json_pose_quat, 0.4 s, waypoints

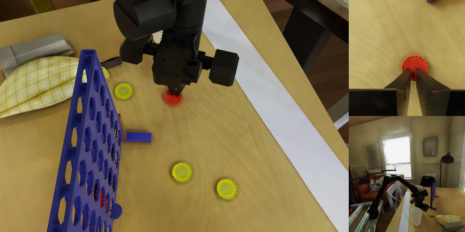R 435 -10 19, 25 14 -96, 54 -84 1, 6. Camera 645 225 532, -30 -34 -89, -75 67 0
{"arm": {"position": [0.435, -0.010, 0.019], "rotation": [0.035, -0.950, -0.277, -0.143], "gripper": 0.006}}

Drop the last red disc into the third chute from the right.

{"arm": {"position": [0.446, 0.018, 0.018], "rotation": [0.074, -0.920, -0.268, -0.274]}}
